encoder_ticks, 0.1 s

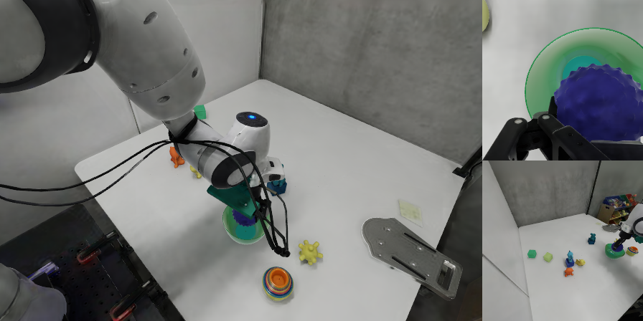R joints -21 32 7 -126 -11 157 -11, 532 -117 112, 0 0 -100, -13 99 0, 76. Camera 195 -399 750, 53 49 -69, 69 -72 2
1812,2415,2130,616,1921,3839,1924,76

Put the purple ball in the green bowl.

1823,2480,2115,645,1911,3874,1932,36
